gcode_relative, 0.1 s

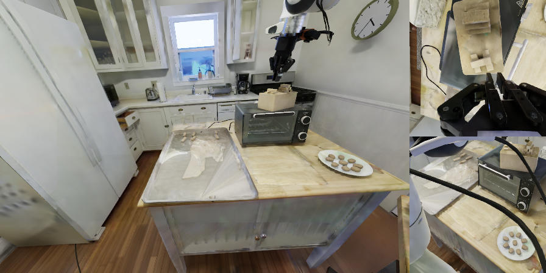R 609 -214 367, 14 -9 -99, -91 39 -17, 14. Camera 298 483 428, 71 -53 -47, -63 -78 -7

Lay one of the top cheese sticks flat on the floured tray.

G91 G1 X-2.2 Y-14.2 Z1.4 A0.8 B1.4 C1.1 S15.4
